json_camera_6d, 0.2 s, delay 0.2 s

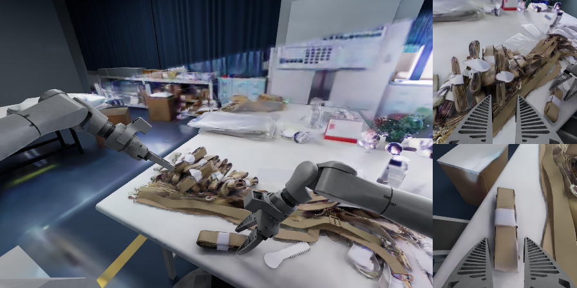R 81 336 611, -53 73 42, 7 -46 89, 72. L -193 87 704, 64 53 56, 55 20 -81, 48. Base. Camera 607, -1 -89 -46
{"right": {"position": [0.081, 0.336, 0.611], "rotation": [-0.844, -0.501, -0.192, 0.071, -0.459, 0.886], "gripper": 0.072}, "left": {"position": [-0.193, 0.087, 0.704], "rotation": [0.544, -0.823, 0.161, 0.546, 0.203, -0.813], "gripper": 0.048}, "base": [0.000, 0.000, 0.000]}

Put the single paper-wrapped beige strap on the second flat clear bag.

{"right": {"position": [0.079, 0.337, 0.612], "rotation": [-0.843, -0.502, -0.193, 0.070, -0.458, 0.886], "gripper": 0.057}, "left": {"position": [-0.194, 0.084, 0.704], "rotation": [0.544, -0.824, 0.157, 0.547, 0.207, -0.811], "gripper": 0.048}, "base": [0.000, 0.000, 0.000]}
